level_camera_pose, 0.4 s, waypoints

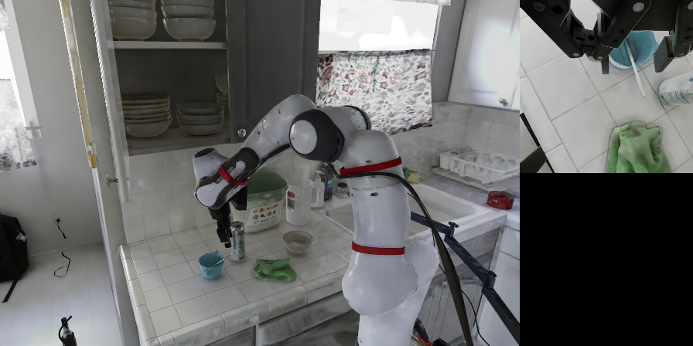R -110 632 1059, 19 97 12, -1 -12 99, 55. Camera 995, 0 34 94, 100 0 0
R473658515519597512499488599055

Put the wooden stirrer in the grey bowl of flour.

R471660520520597515491486599055
